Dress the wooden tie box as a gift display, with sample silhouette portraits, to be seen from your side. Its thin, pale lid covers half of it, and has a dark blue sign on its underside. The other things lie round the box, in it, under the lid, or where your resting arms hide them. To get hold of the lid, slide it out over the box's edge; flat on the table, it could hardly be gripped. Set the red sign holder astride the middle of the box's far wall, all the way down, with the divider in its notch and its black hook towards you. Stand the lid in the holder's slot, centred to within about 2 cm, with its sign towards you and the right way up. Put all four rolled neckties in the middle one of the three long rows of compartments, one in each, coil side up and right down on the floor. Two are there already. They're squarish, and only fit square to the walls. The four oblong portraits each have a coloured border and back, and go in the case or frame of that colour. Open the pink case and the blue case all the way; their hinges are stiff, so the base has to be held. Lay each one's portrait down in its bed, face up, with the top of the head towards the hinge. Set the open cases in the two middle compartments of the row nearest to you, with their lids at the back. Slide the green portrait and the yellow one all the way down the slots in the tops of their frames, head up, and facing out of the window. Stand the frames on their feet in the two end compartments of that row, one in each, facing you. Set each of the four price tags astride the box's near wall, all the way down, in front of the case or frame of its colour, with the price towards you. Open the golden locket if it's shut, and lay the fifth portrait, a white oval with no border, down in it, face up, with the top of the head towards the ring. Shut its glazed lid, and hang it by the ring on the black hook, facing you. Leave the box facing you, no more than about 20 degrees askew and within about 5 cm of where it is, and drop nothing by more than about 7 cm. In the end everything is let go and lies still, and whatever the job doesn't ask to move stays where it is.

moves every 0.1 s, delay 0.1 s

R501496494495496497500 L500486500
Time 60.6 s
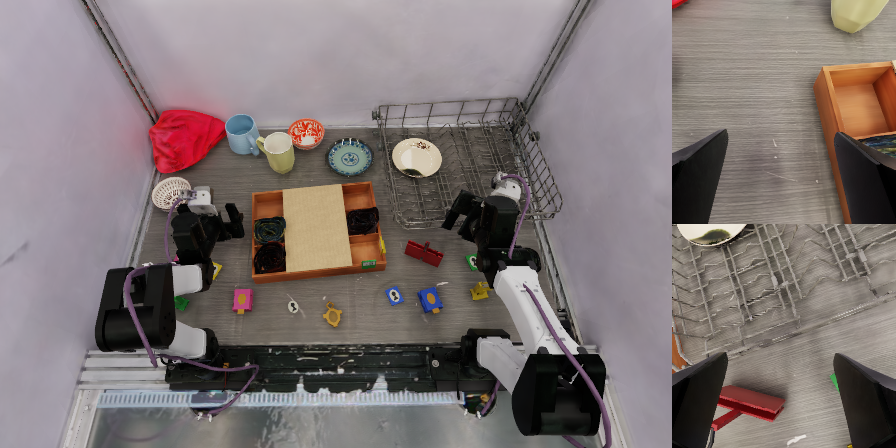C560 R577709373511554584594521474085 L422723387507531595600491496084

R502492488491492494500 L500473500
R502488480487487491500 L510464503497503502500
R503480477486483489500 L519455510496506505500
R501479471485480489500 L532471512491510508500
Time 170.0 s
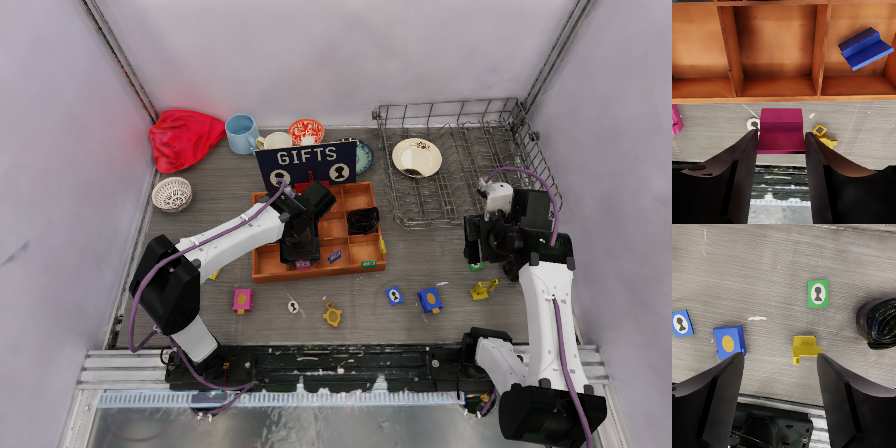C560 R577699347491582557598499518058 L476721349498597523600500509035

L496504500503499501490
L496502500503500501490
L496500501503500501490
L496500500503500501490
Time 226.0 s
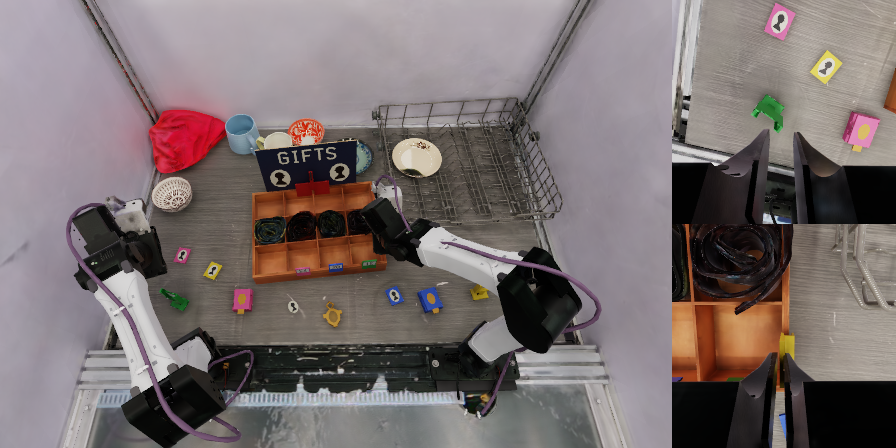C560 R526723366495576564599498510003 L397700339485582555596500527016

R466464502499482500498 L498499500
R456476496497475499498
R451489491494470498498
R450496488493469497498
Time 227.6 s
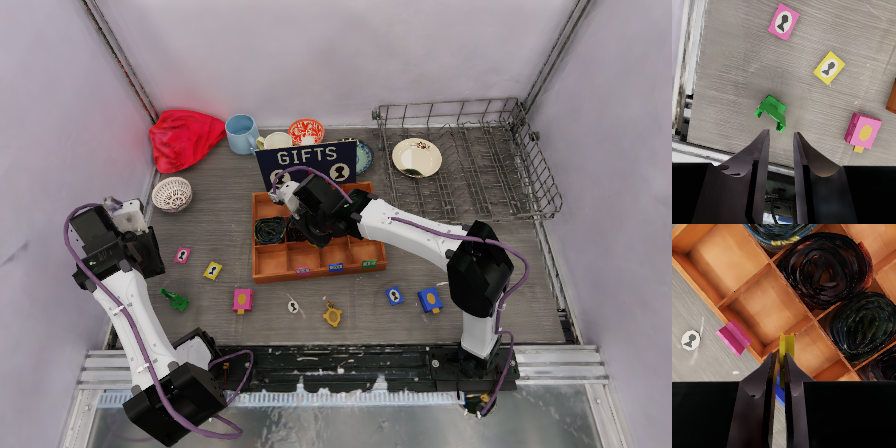C560 R480712362452581533553497585003 L396699339484582555596501527016

R452490471499467506498
R452491470499467507498
R453491468499467507498
R454492466499467508498
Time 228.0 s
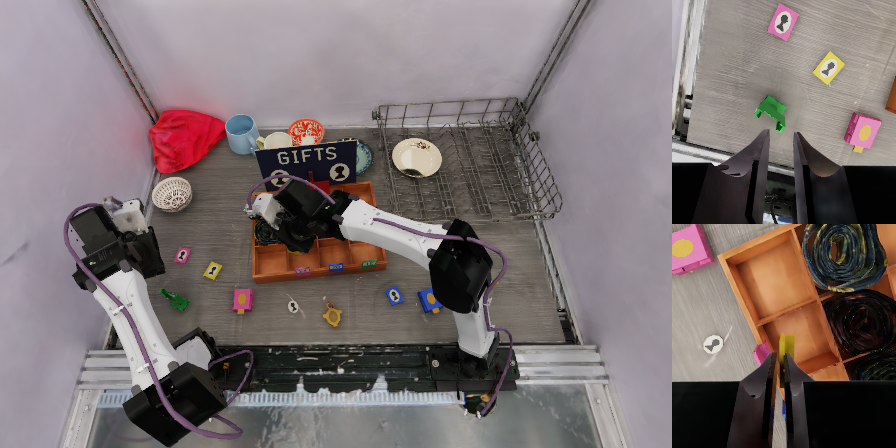C560 R468712356443580519529498596003 L397699339484582555596500527016

R457493466499468508498
R468492471498474507498
R476499477498480506498
R483504482498485505498
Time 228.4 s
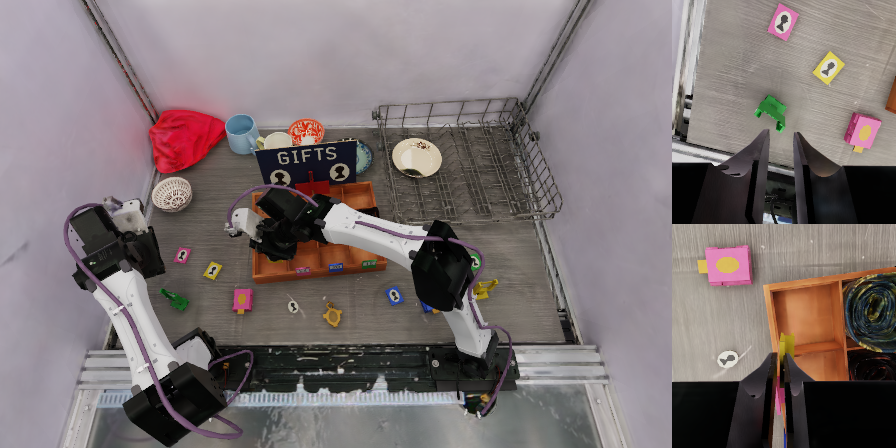C560 R456713349437578503502498600003 L397699339484582555596500527016

R485507484498488505498
R486505486498490505498
R487507486498492505498
R489508487497493504498
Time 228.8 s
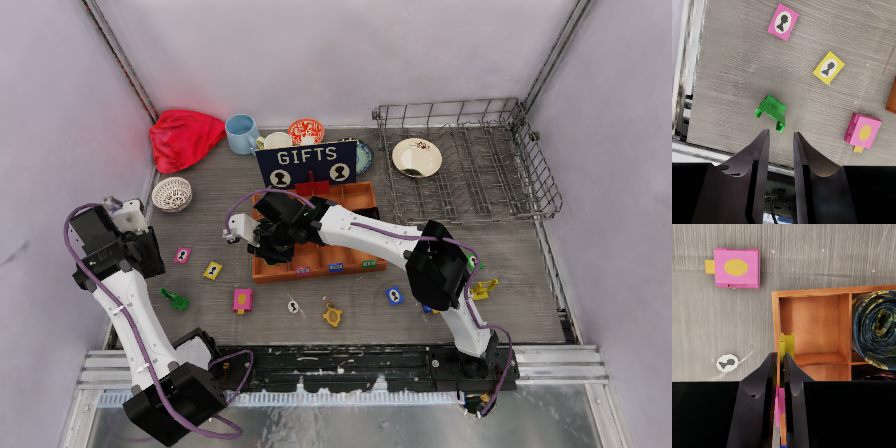C560 R454715348436577499495497600003 L397699339484582555596500527016

R491510488497494504498
R491509488497494504498
R491509488497494504498
R490508489497495504498
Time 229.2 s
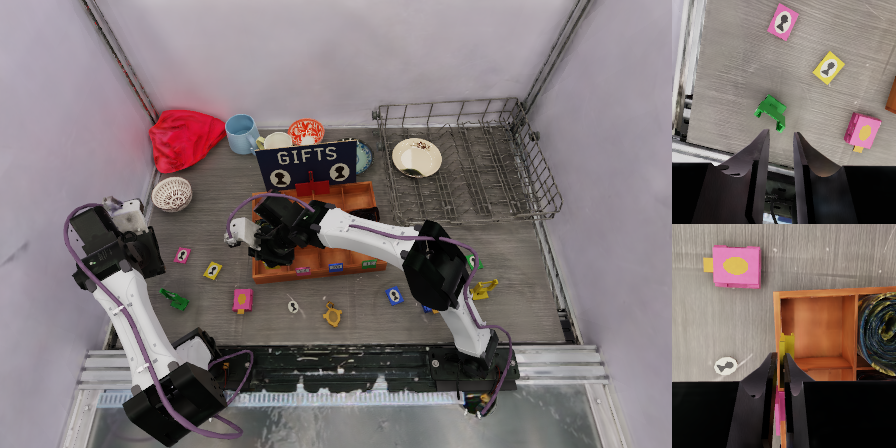C560 R454718348436577498494498600003 L397699339484582555596500527016

R490506490497495504498
R490504489497495504498
R491502489497495504498
R492501489497495504498
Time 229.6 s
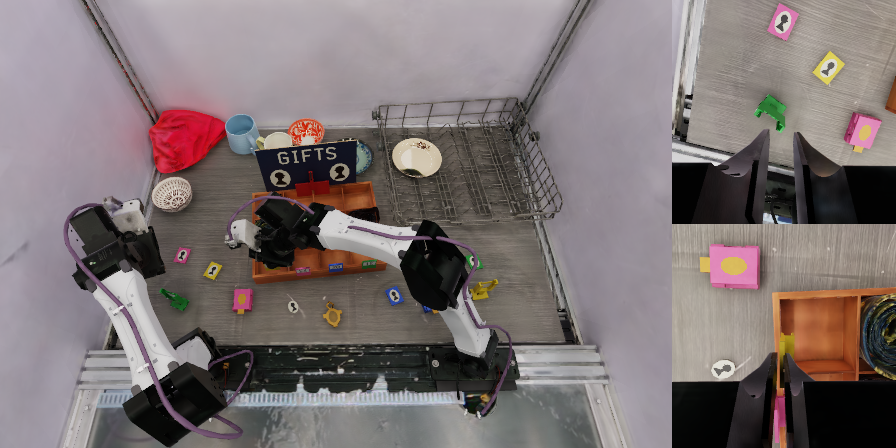C560 R454720348436577498494497600003 L397699339484582555596500527016

R492500488497495504498
R492500488497495503498
R493499489497495503498
R494499492498496502498
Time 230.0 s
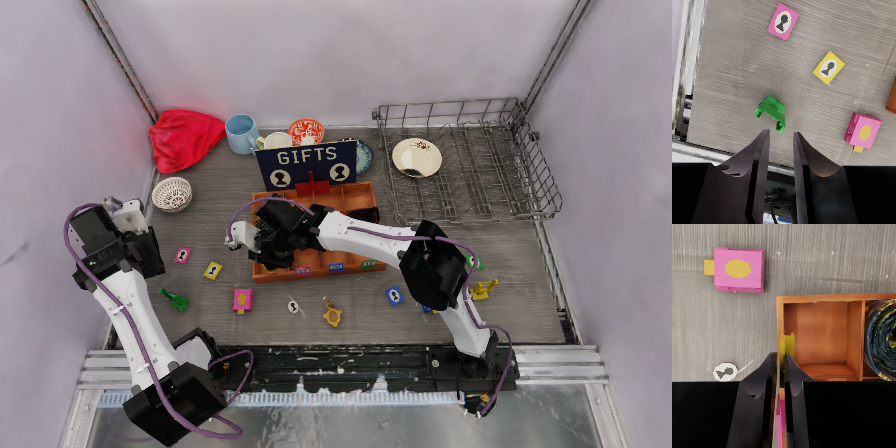C560 R453720347435576496492498600003 L397699339484582555596500527016

R497499496
hold
R499499501
R500498502
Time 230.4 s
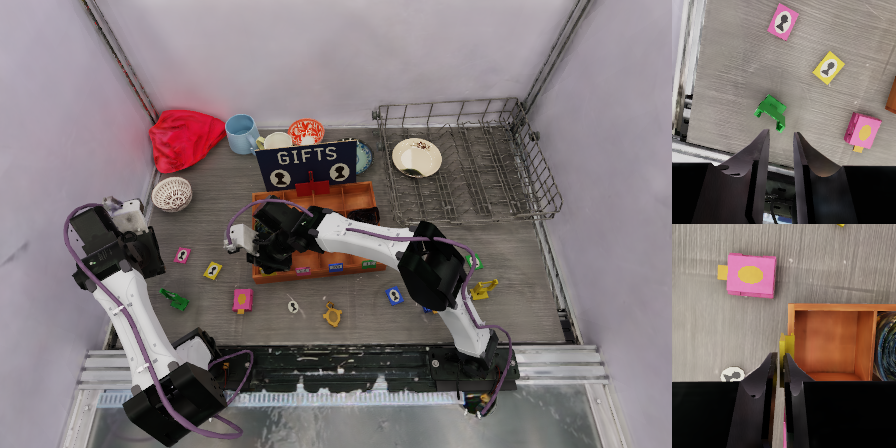C560 R452720345434575493489500599003 L397699339484582555596500527016

R500498502
R500498502
R500498502
R500498502
R500498502
R500498502
R500498502
R500500504
R501503506500502501498
R501503506
R501505505
R501507502
R502508502
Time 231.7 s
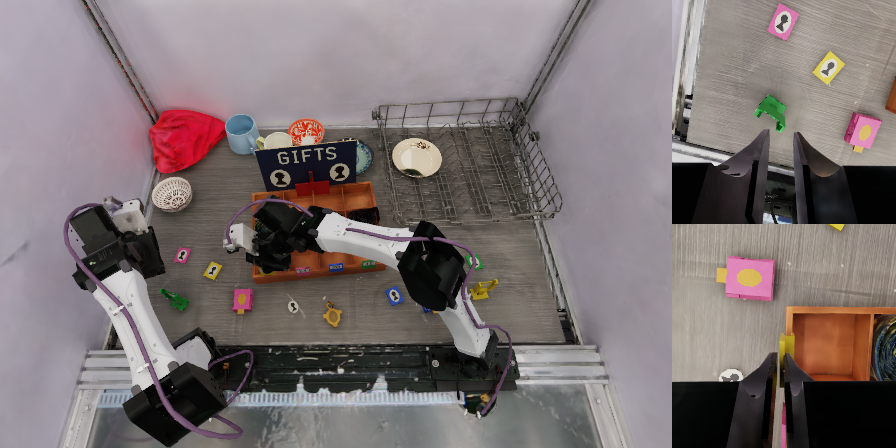C560 R451720345433574493489499599003 L397699339484582555596500527016

R503508501
R504509501
R504509500
R505509501
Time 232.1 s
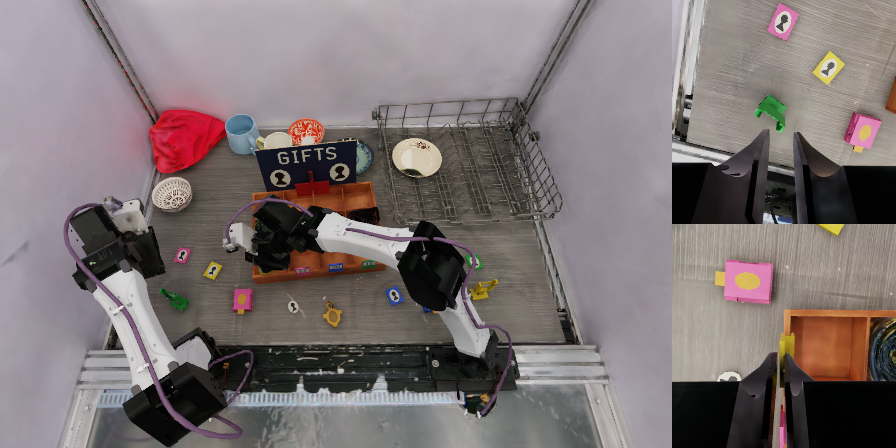C560 R451720345432573494489499599003 L397699339484582555596500527016

R505509500
R504507500
R502503501
hold
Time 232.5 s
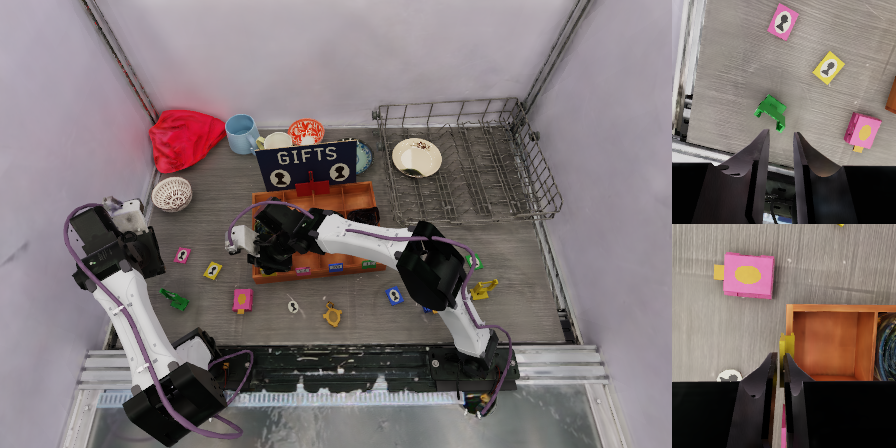C560 R452722345433574493489500599003 L397699339484582555596500527016

hold
hold
hold
hold
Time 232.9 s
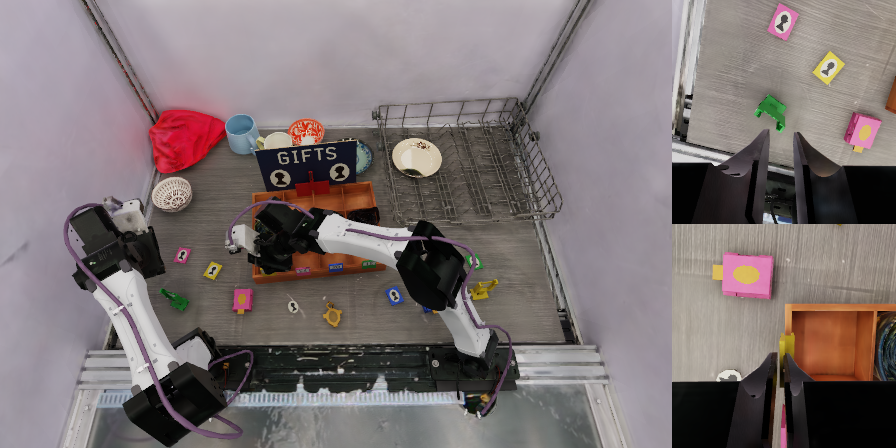C560 R452722345433574493490500600003 L397699339484582555596500527016

R500501501
R500503501
R500504501
R500505500
R501506500
R501507500
R501508500
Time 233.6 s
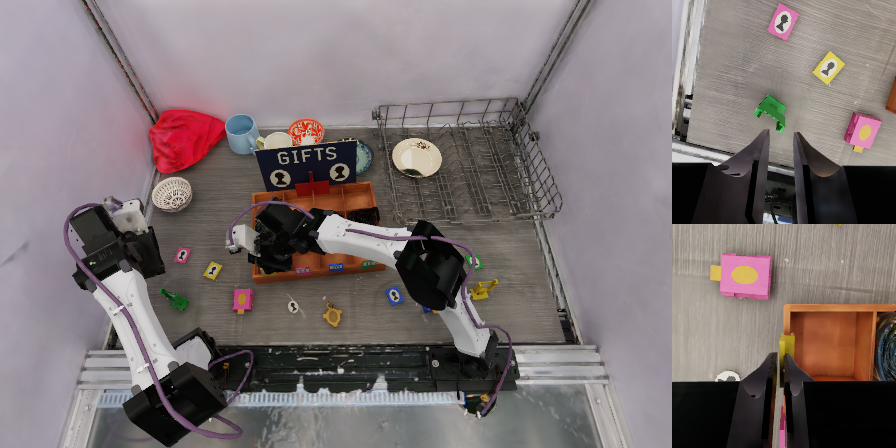C560 R452723346433574494490500600003 L397699339484582555596500527016

R501508500
R501508499
R500508499
R500509500
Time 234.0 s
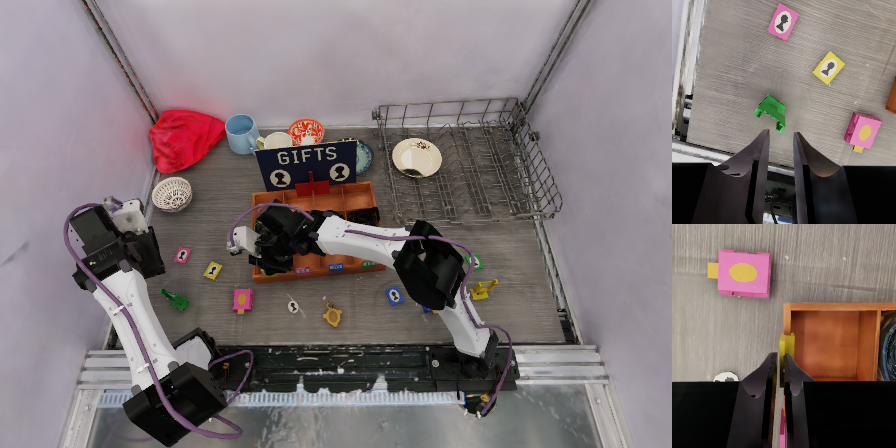C560 R452725346433574494490500600003 L397699339484582555596500527016

R500510500
R500509500
R500506500
R500503500
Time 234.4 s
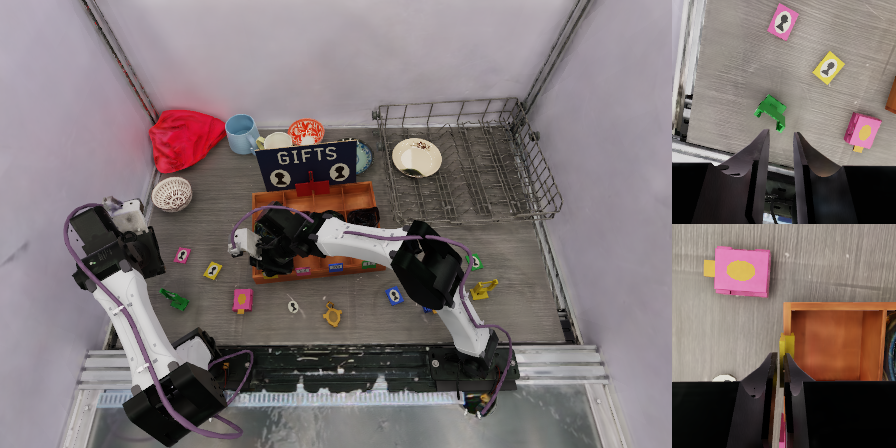C560 R452727346433574493490500600003 L397699339484582555596500527016

hold
hold
hold
hold
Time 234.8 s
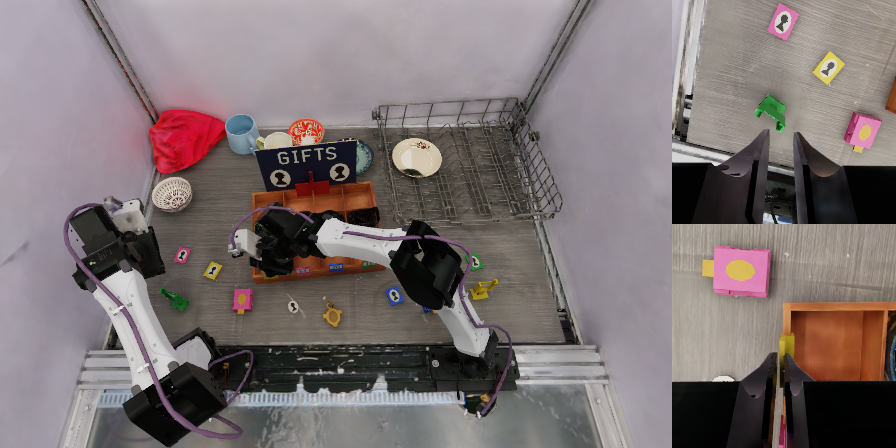C560 R452728346433574494490500600003 L397699339484582555596500527016

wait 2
R500500500500500500514
R500500500500500500514
R500500500500500500512
hold
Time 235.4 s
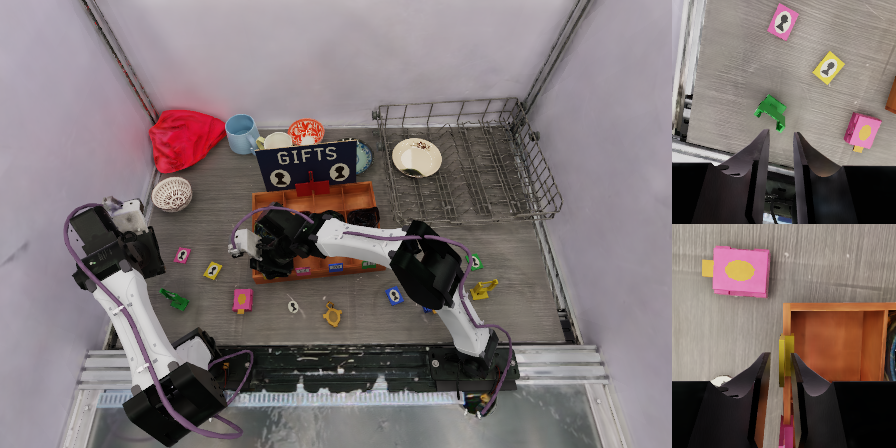C560 R452728346433574494490500600015 L397699339484582555596500527016

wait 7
R500495500
R499489500
R504478501
R508467502500501499500
R520465508499506498510
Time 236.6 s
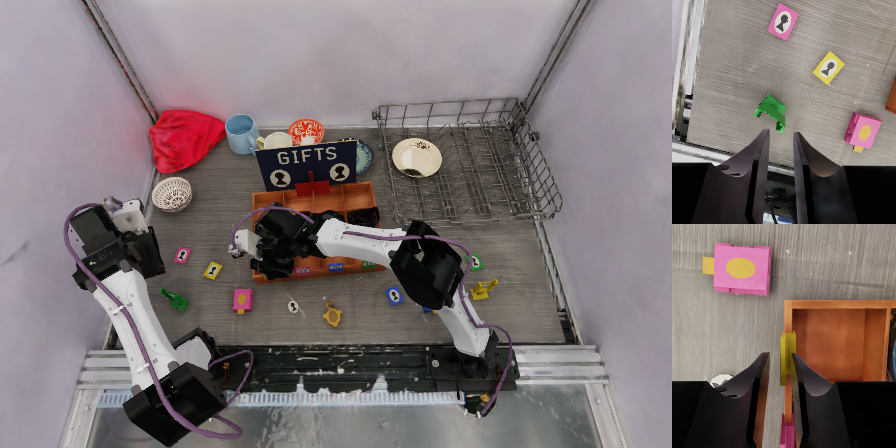C560 R453728345434575493491501600016 L397699339484582555596500527016

R531464514499511497510
R538466517499514497508
R545471516498516496510
R549479513497517494509
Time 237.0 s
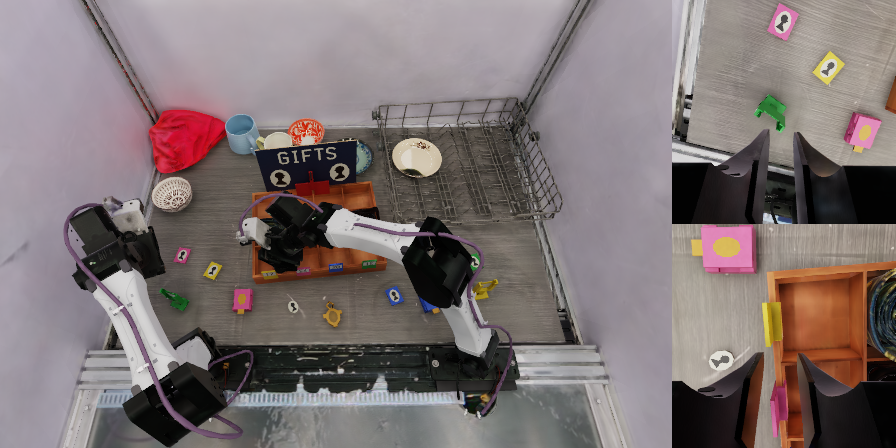C560 R460723350436577497499503600027 L397699339484582555596500527016

R548486509496517493507
R549488507496518492510
R549487506496518493510
R547486505497517493507
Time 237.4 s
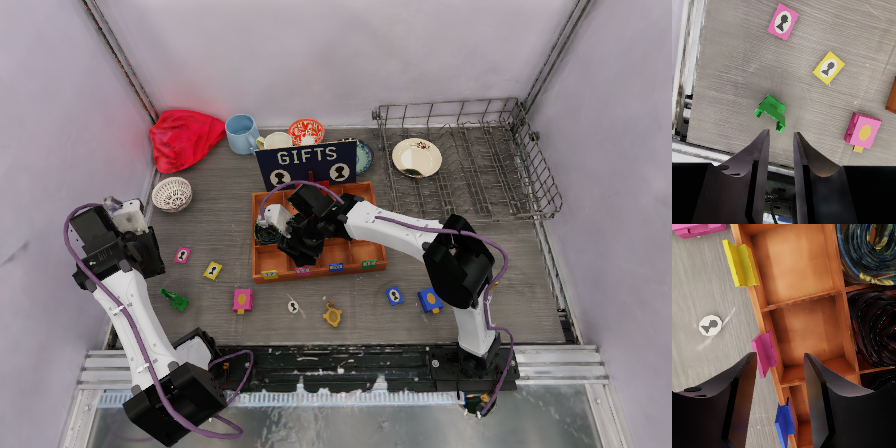C560 R474721354441581504516506599040 L397699339484582555596500527016

R549486504497518494510
R550487503497518494510
R548490500497517494507
R549490499496518493510
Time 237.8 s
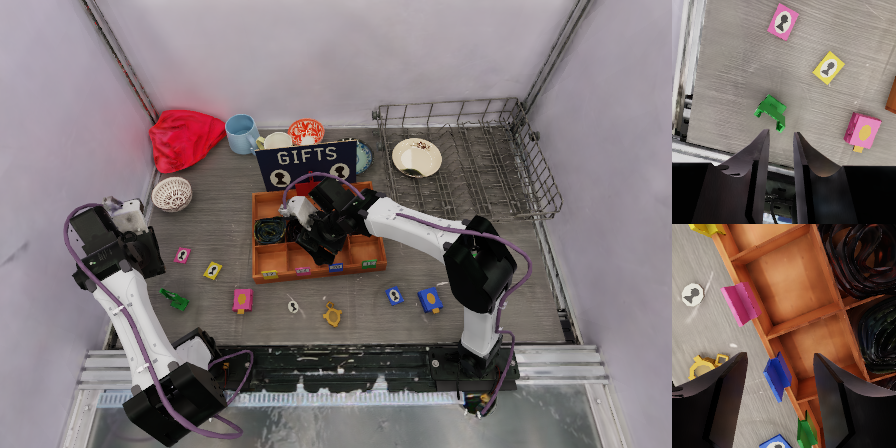C560 R487720357447584510532509594052 L397699339484582555596500527016

R549491497496518493510
R547493495496517493508
R549494493496518493510
R550494492497519493510
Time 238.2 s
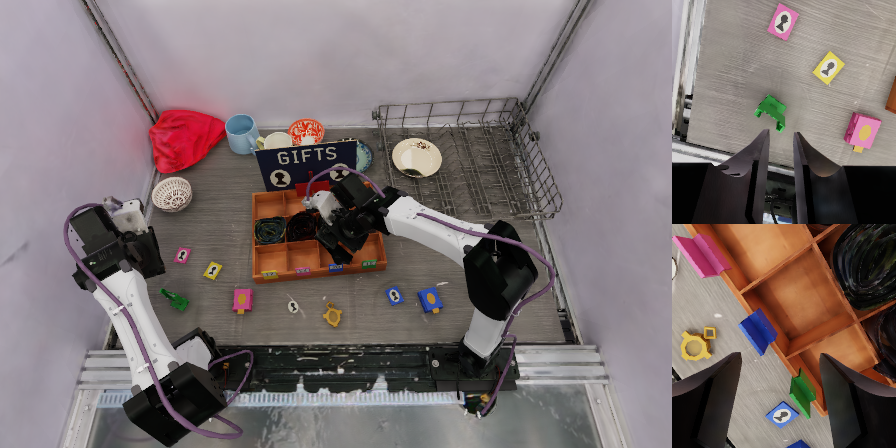C560 R499720357454587514546510588062 L397699339484582555596500527016

R547495491497518493507
R548496489497518493509
R549497488496519493508
R546498487496517493506
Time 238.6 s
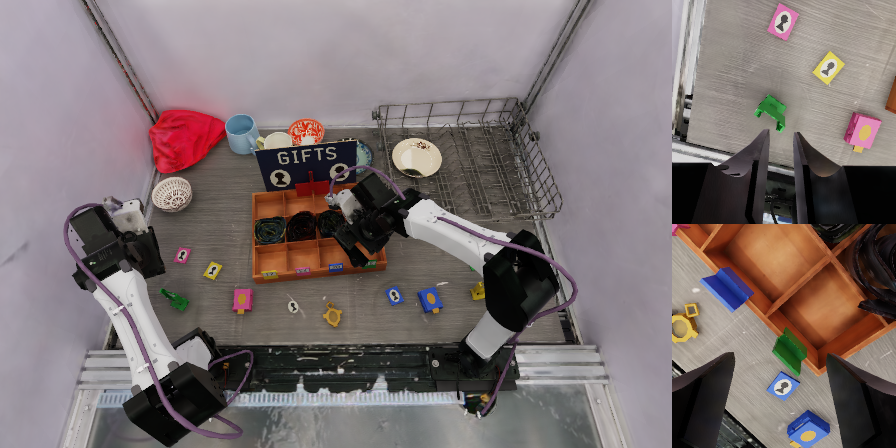C560 R513720356462590519562510578076 L397699339484582555596500527016

R547499485496518492500
R547500483496518492500
R544501482496517492500
R546501480496518492500
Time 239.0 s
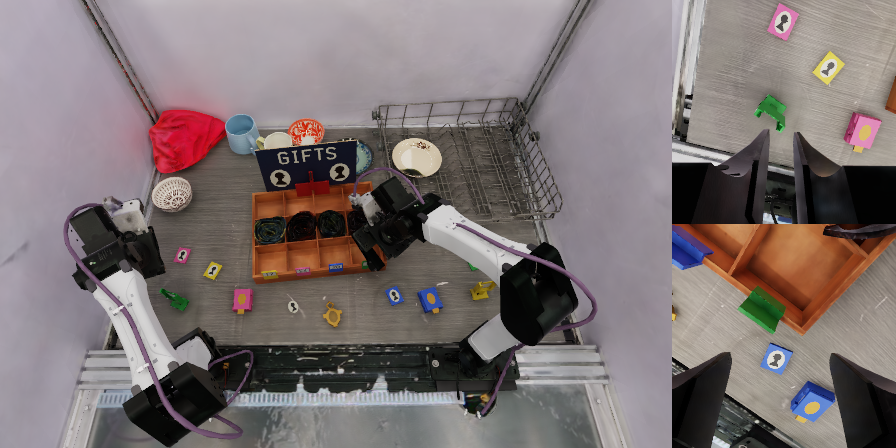C560 R526721353470593521575509566079 L397699339484582555596500527016

R546502478496519492500
R542503478496518492500
R544504476496519492500
R543504475496519491500
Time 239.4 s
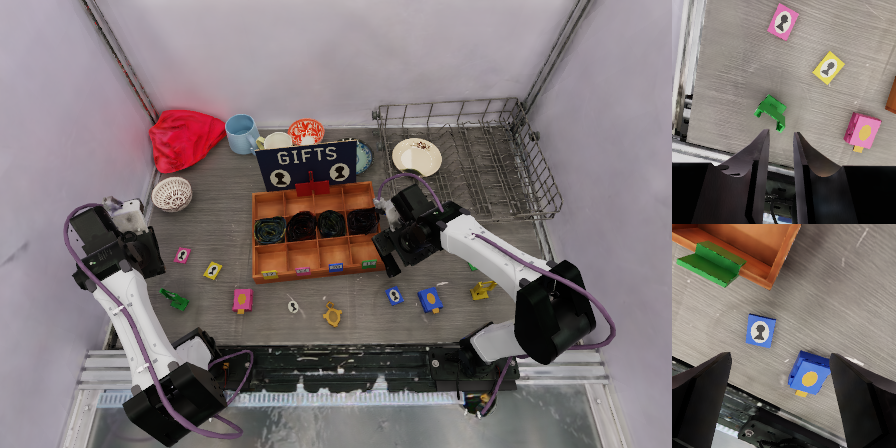C560 R538723348478595522585507552079 L397699339484582555596500527016

R541505475495518492500
R536506476496516492500
R530507478496514493500
R527508479496512493500
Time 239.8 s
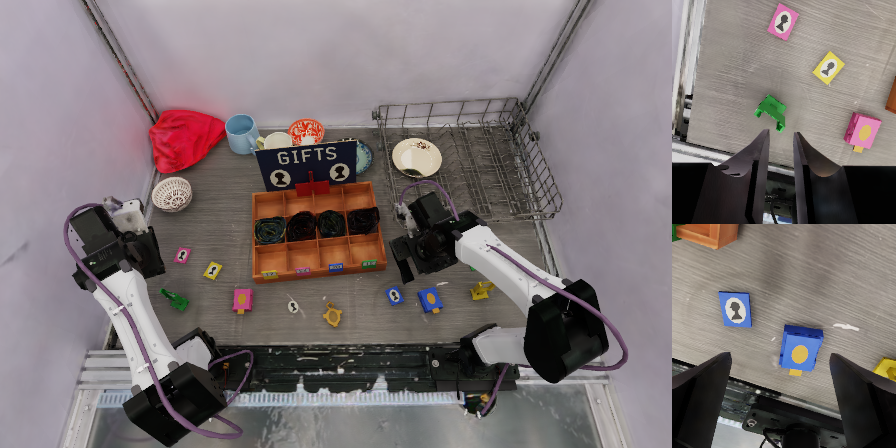C560 R548725342486597522593504537079 L397699339484582555596500527016

R524506482497510493500
R518506487498507494500
R513507490498505495500
R510508492499503496500
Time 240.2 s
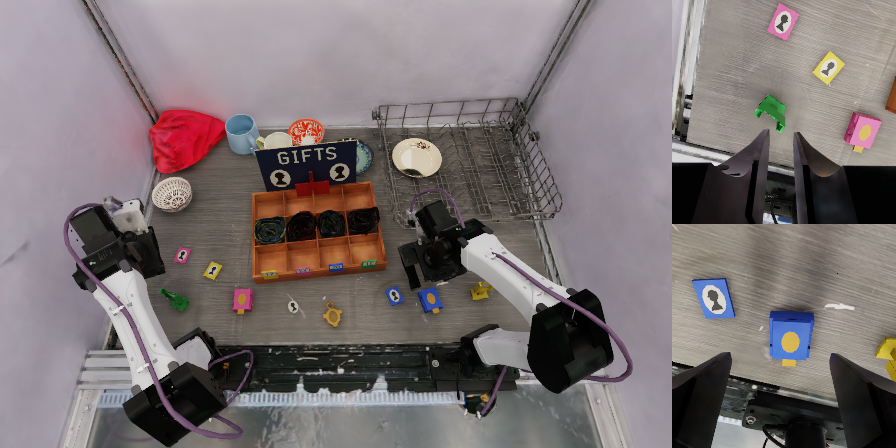C560 R552727339491597521595502530079 L397699339484582555596500527016

R508508495499503497500
R507508498500502497500
R506508500501502497500
R505507500501502497500
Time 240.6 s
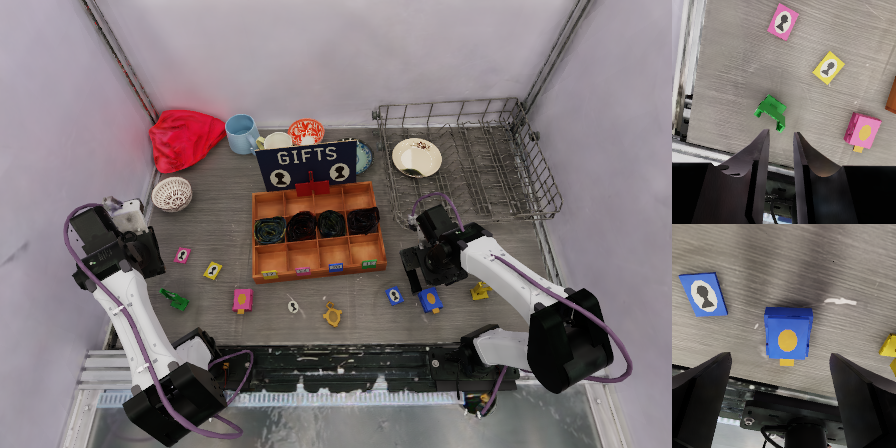C560 R553730337492598519596502528079 L397699339484582555596500527016

R505505499501502497500
R505502499500502497500
R505501499500502497500
R505501499500501497500
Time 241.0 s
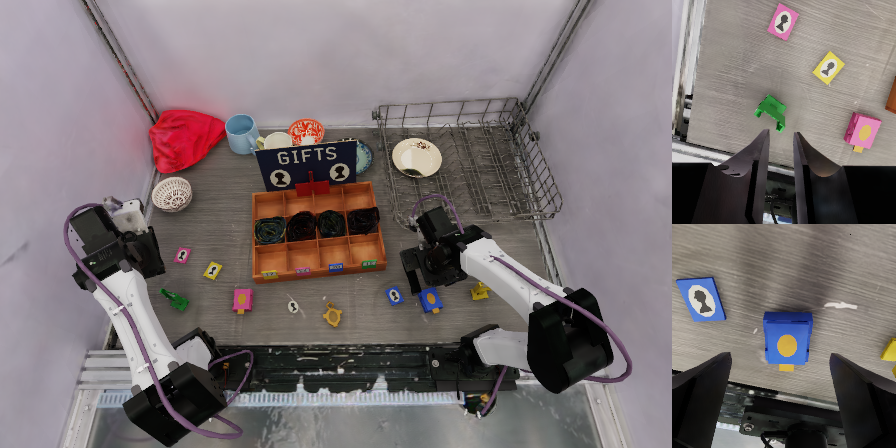C560 R554731337492598520596502528079 L397699339484582555596500527016

R505501498500501497500
R505501498
R504501498
R503500498
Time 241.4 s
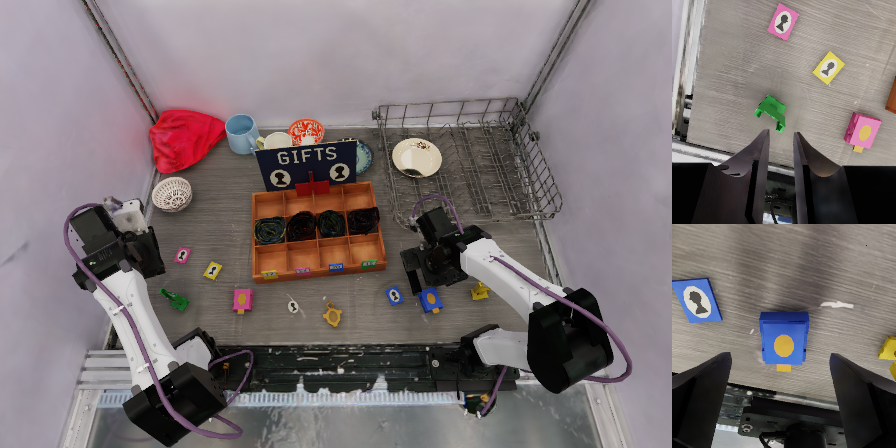C560 R554731337494598520596500527079 L397699339484582555596500527016

R501500498
R501500498
R500500498
R501500498
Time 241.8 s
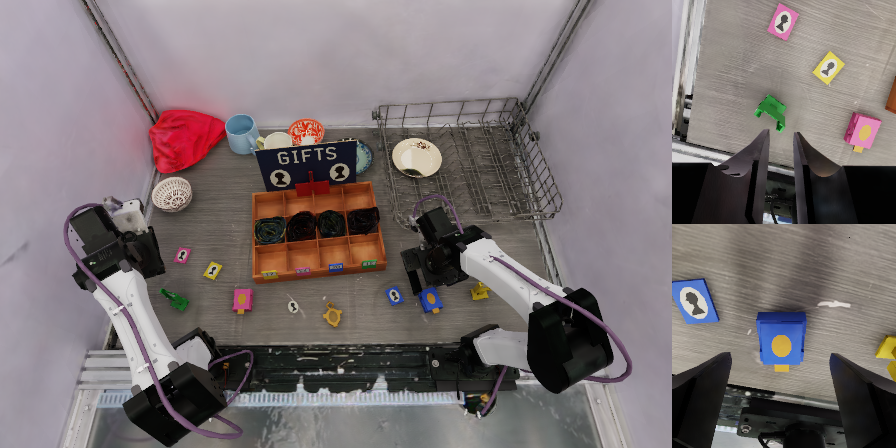C560 R555732338495598521596499527079 L397699339484582555596500527016

R500499498
hold
hold
hold
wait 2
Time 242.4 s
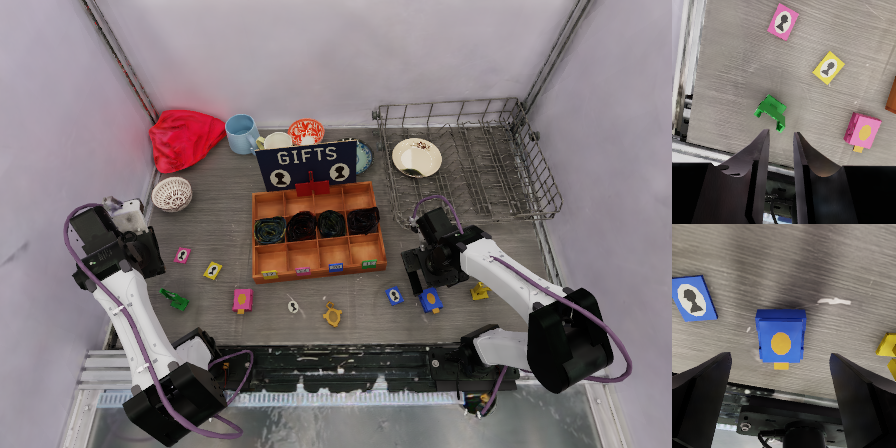C560 R555732337496598520596499527079 L397699339484582555596500527016

hold
R498508501501500501484
R497515502501500501484
R497518502501500501488
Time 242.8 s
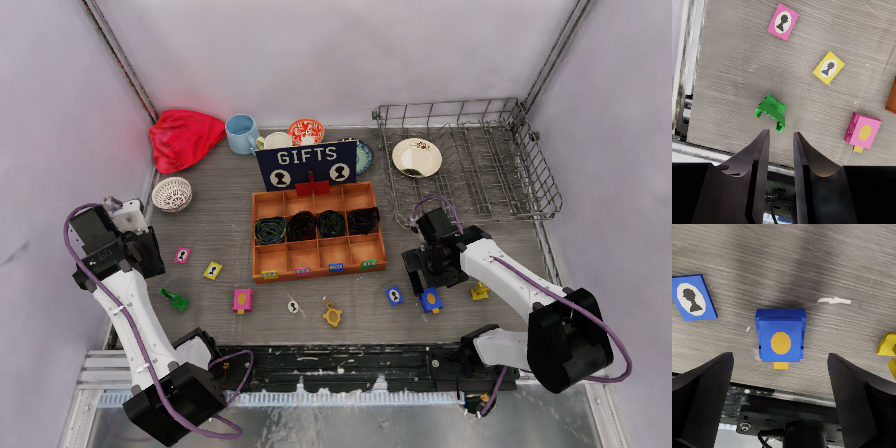C560 R555732336496598519596499527070 L397699339484582555596500527016

R496518505
R495515507
R495514508
R495513507
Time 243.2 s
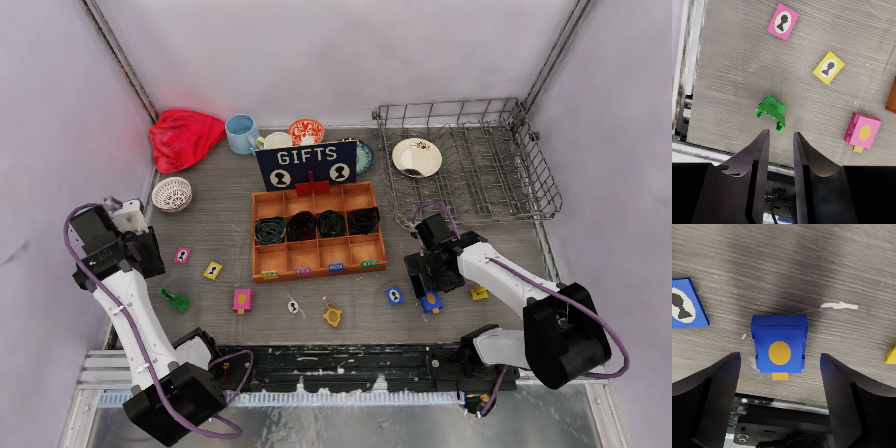C560 R556737336496598518596499526063 L397699339484582555596500527016

R495510507
R495510506
R496511505
R496512504
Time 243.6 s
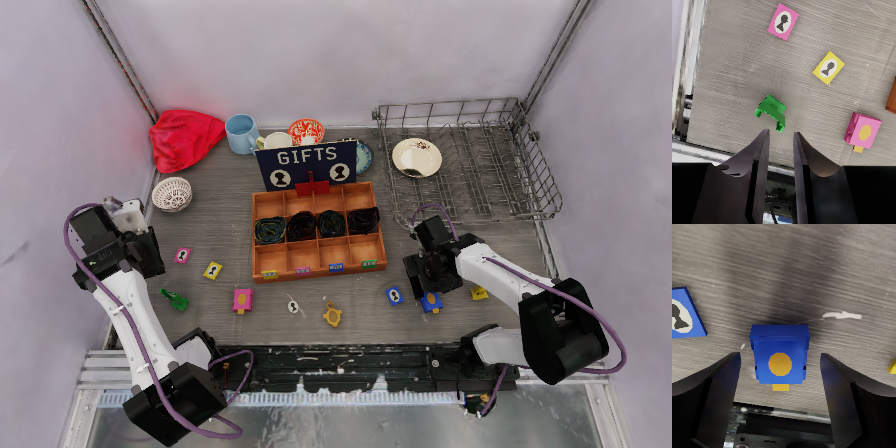C560 R555739336496598519597499526063 L397699339484582555596500527016

R496509504
R496506505
R496503505
R496503504
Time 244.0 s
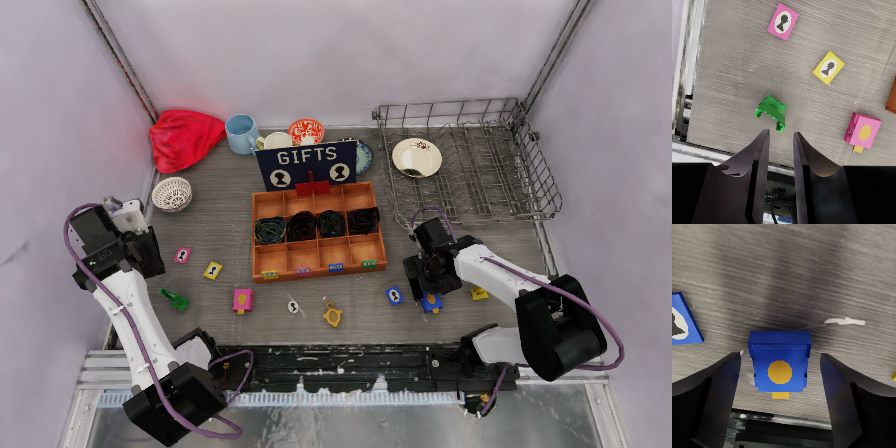C560 R555741336496598519597499526063 L397699339484582555596500527016

R497503503
R497503503
R497503502
R498502501
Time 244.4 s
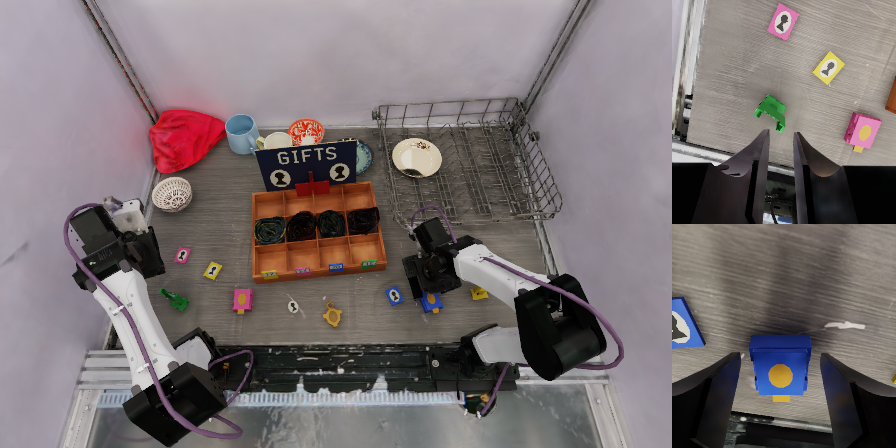C560 R555742337495598520597499526063 L397699339484582555596500527016

R498501500
hold
hold
hold
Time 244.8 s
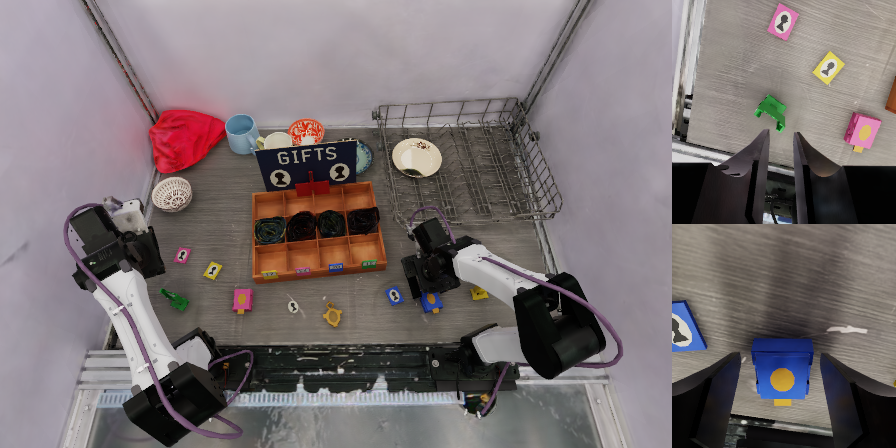C560 R554742337495598521596499527063 L397699339484582555596500527016

hold
R500500500499500500460
R500500500499500500460
R500500500499500500460
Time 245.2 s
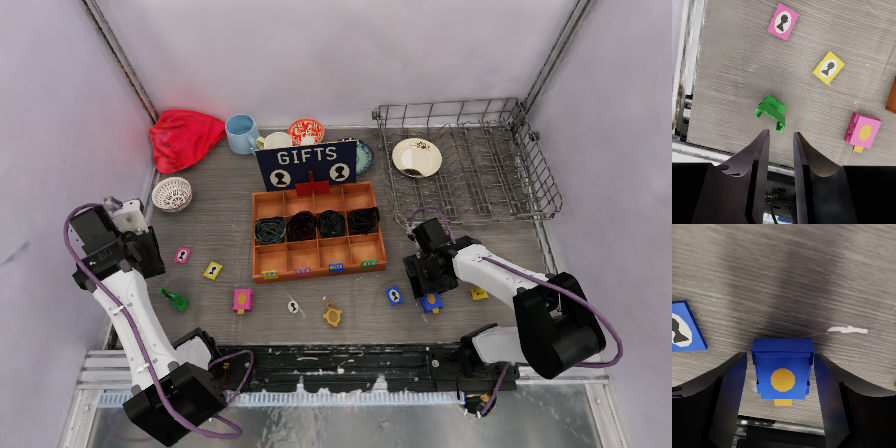C560 R554742337495598521596499526050 L397699339484582555596500527016

R500500500500500500460
R500500500500500500460
R500500500500500500460
hold
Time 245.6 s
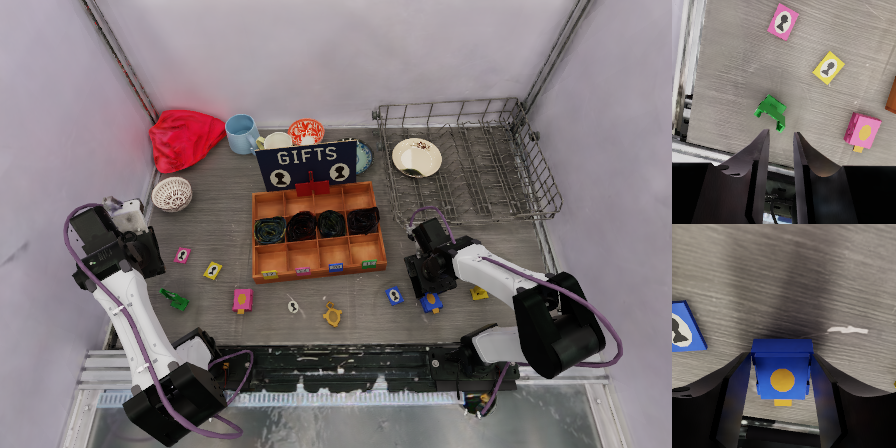C560 R554742337495598521596499526047 L397699339484582555596500527016

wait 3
R500487500 L507504511503506502500
R500473500 L513507522507512504500
R499459501 L518510528510516505500
R497446505 L520511529511517506500
R497443506 L517508528512516506500
R491449505499505502490 L519505529513516506500
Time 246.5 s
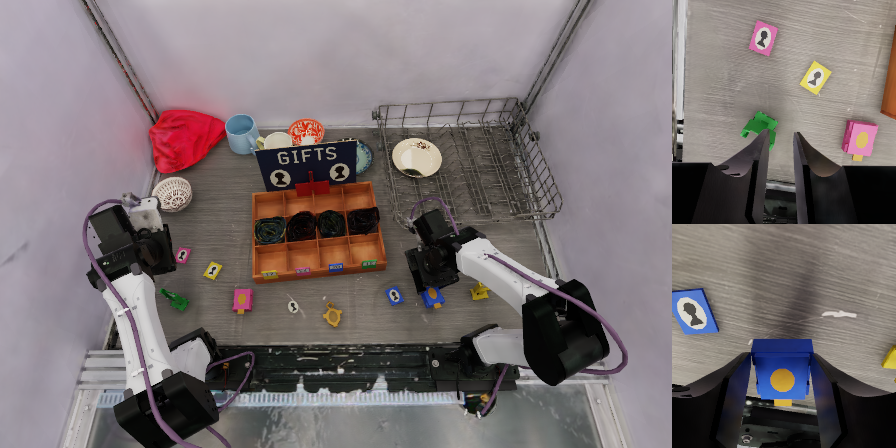C560 R554733339495598521596499526047 L402703345489579561599502514016

R485455505497510504490 L521505530514517505500
R481461505497512505490 L521505527513516505500
R474469509497516507490 L525504527514517504500
R469474512497519508490 L529504527515518504500
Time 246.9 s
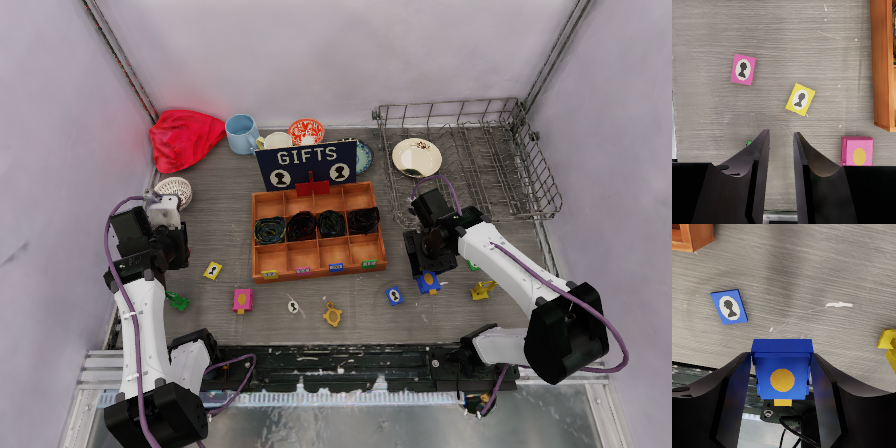C560 R550721342493597522598502521047 L407705350495573568600505501016

R472480511497517507490 L526502523514516504500
R469483515498519508490 L528502522514517503494
R466484517499520509490 L530500521516517503494
R469485516499518508490 L528500519514515503495
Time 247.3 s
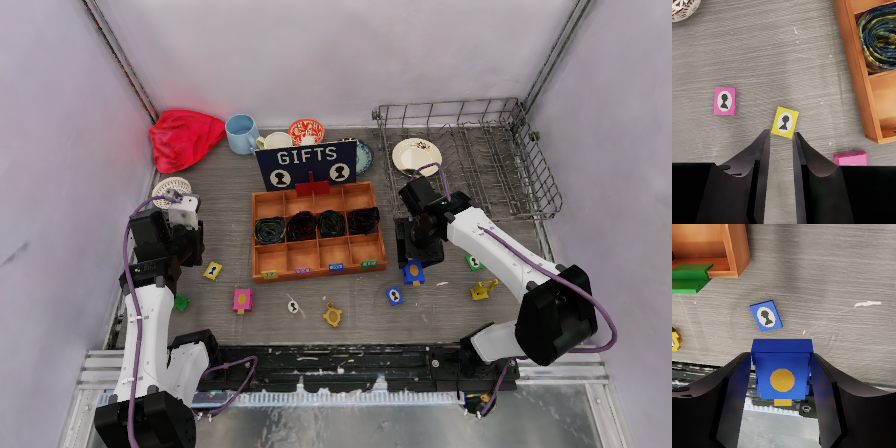C560 R540716347491598520600509503047 L415708356506566575599508485013

R464486519499519509490 L532500516515517502500
R461486521499520510490 L533498516516517502500
R465487519500518510490 L530499513514515502500
R461488520500519510490 L534499510515516501500
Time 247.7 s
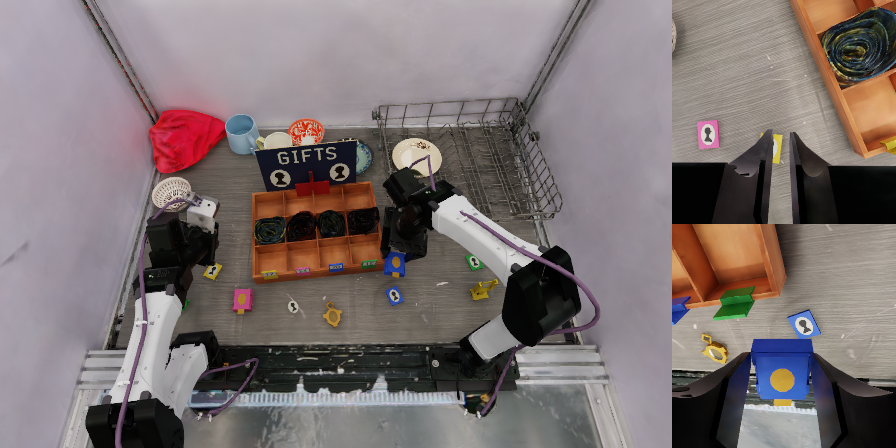C560 R531715351488598518598514486047 L424710360517558580595512472009

R459488522500520511490 L536497510516517501500
R461487522501518510490 L532498508515515501500
R458489523501519511490 L535497505515516500500
R457489523500520512490 L536495503516517499500
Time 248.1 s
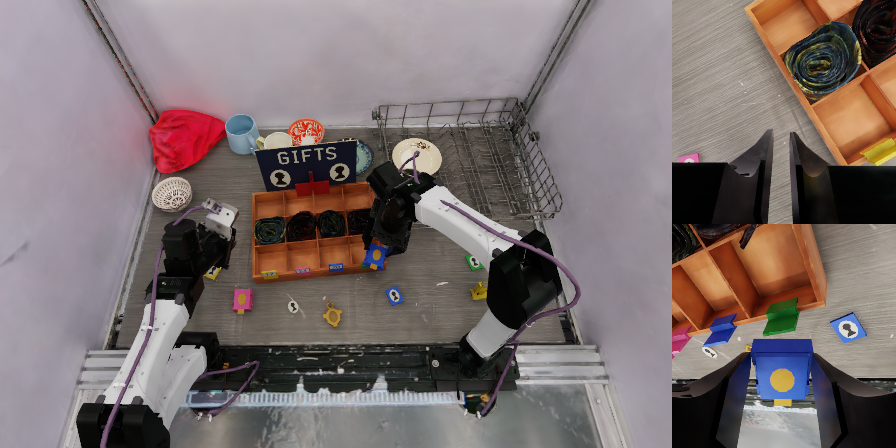C560 R521716356486597517593519469047 L434711361528550582590516459009

R460488521500518511490 L533495502515515499500
R456489522500518512490 L535495499516516499500
R454490521499519512490 L537494497516517498500
R458489520499518511490 L534495496515516498500
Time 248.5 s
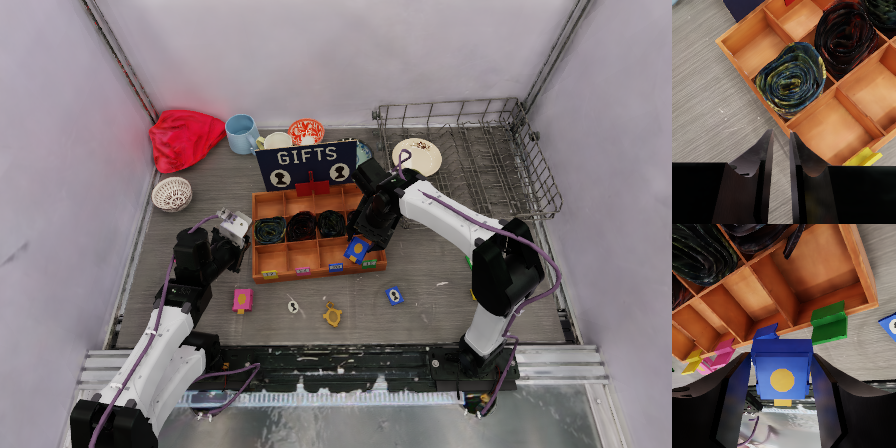C560 R510717360482597517585524454047 L443712361541542581583520448009

R455490520499519512490 L535494492515516498491
R454491520498520512490 L536493490517517497491
R459490518499517511490 L532493489515515497500
R459491517499516511490 L533493485516516496500
